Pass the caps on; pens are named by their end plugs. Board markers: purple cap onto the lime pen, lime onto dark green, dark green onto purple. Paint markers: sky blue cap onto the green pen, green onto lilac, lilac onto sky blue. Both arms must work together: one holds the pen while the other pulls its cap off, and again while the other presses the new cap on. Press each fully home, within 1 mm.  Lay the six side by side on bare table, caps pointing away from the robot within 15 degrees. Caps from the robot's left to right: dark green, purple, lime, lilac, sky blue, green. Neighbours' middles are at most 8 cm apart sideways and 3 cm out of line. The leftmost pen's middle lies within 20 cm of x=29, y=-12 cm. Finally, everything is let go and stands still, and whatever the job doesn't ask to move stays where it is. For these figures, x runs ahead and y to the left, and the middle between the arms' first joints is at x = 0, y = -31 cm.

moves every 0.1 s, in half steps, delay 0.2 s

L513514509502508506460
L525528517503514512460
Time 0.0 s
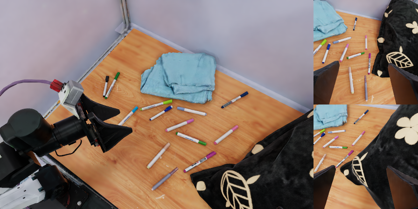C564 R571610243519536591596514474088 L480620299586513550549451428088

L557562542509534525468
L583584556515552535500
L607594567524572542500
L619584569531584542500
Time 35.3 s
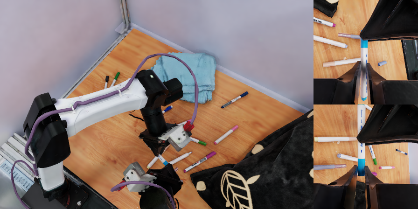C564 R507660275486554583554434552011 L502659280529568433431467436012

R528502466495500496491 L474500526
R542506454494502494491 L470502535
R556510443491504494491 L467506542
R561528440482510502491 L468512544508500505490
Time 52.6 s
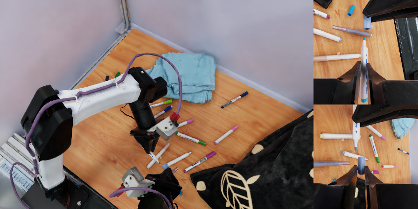C564 R506661272486555582553434553011 L496663283534558426433460437012

L511474498502500485490
L507480500502500489490
L506488501500500493490
hold
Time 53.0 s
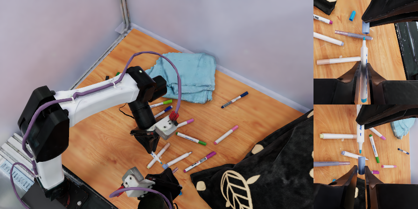C564 R506661272486555582553434553011 L497661283538556427431464437012

L499506503
L498506501
L498506501
L500506500
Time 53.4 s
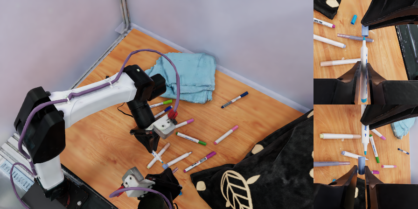C564 R506661272486555582553434553011 L498659283540555427430467437012

L500506500
L500506500
L500506500
L500506500
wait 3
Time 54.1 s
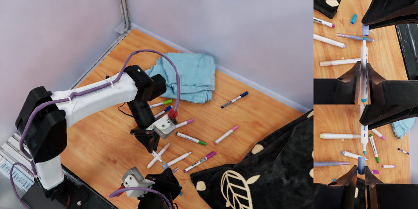C564 R506661272486555582553434553011 L498660283539555427430466437012

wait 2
L501498497
L501498494
L502498489501502502490
L503498486501504502490
L504500483
L504498483501506502490
L503498486
L501500490
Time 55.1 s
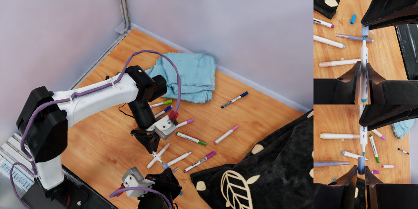C564 R506661272486555582553434553011 L498660282539555426430466438012

L500500493
L500500493
L500500493
L500500493
L500500496
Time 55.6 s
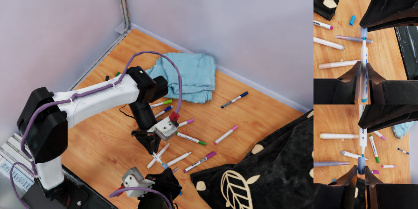C564 R506661272486555582553434553011 L498660281538555426429466438012

hold
hold
hold
L501502502
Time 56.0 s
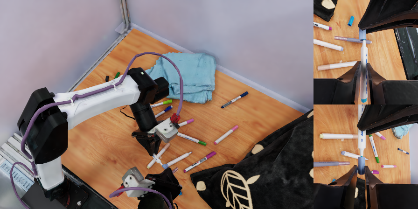C564 R506661272486555582553434553011 L498660280537555425429465439012

L505502504
L506502501
L507502500
L508504497
L508504495
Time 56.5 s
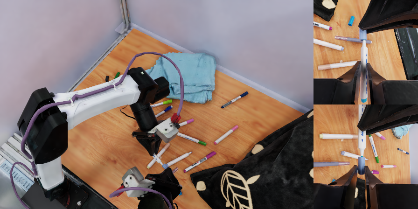C564 R506661272486555583554434553011 L498659281537556426429465439012

R498502504 L511502491501496497490
R494502506 L511502488502494499490
R488496510502498503491 L512500485500494496490
R481488512504496507491 L511494484497496492490
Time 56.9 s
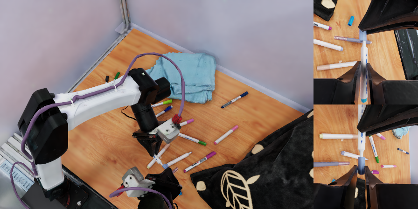C564 R506661272487555582553434553011 L499660280536556426430464438012

R471474518510494512491 L513482480495498489490
R460460523513490518491 L517476478492498484490
R447448529518488522491 L522470472490498480490
R437438535522484527491 L528466466485500476490
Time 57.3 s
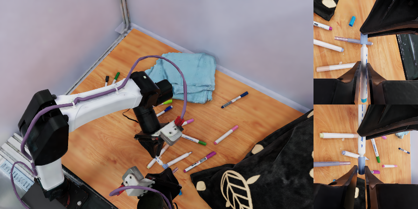C564 R506662272487556582553434553011 L500661279537557427431463437012

R424426541528482532491 L535460459483500473490
R411412547532478539491 L541452453478502469490
R413412546531478537491 L539454454478502469490
R415414542530478536491 L538454455479502471490
